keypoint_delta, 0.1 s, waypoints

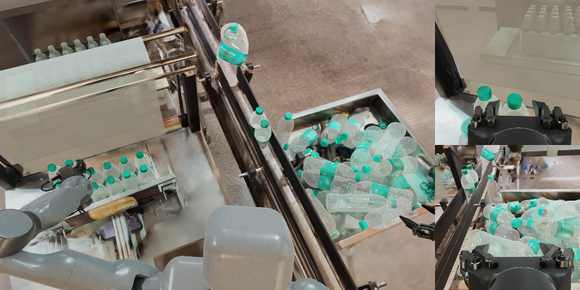R 603 990 378, -35 59 73, 91 3 41, 89. L -577 1154 632, -47 57 67, 82 0 57, 59. Camera 1296, 0 85 53, 100 0 0

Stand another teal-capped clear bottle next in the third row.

L517480524504502501497502496
